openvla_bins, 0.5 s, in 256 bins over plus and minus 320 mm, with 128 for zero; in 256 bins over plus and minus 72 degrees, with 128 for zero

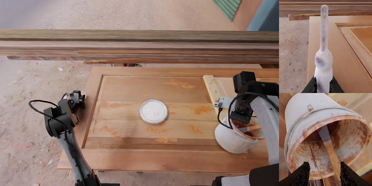R 448 103 649, 44 45 78, 48 -85 22, 39. L -386 20 1003, 16 -63 76, 99 11 -11, 13. Camera 809, 0 -65 -76

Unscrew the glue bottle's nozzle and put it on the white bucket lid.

117 128 129 138 132 151 108 155 136 106 115 115 102 0
